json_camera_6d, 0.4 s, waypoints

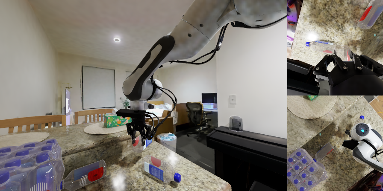R -26 242 519, 2 100 -4, -87 4 50, 52. Camera 363, -2 -100 2
{"arm": {"position": [-0.026, 0.242, 0.519], "rotation": [-0.496, -0.023, -0.868, -0.868, 0.036, 0.495], "gripper": 0.052}}

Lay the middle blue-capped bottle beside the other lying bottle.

{"arm": {"position": [0.017, 0.242, 0.539], "rotation": [-0.958, 0.012, -0.285, -0.285, 0.025, 0.958], "gripper": 0.036}}
